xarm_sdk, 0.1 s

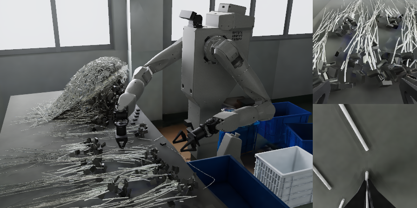R 611 131 15, 0 0 -100, 19 98 0, 2. L 392 450 146, 93 2 -38, 1 -100 -2, 89. Camera 968 1699 872, -32 -88 -34, -94 34 0
right.set_servo_cartesian([611.3, 131.0, 14.8, 179.9, 0.1, 169.0])
right.set_gripper_position(19)
left.set_servo_cartesian([391.6, 449.6, 146.4, -177.3, -67.8, -1.9])
left.set_gripper_position(840)

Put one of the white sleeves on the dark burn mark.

right.set_servo_cartesian([610.8, 130.4, 38.6, 180.0, -0.1, 168.8])
right.set_gripper_position(0)
left.set_servo_cartesian([391.7, 449.2, 146.4, -177.5, -67.8, -1.9])
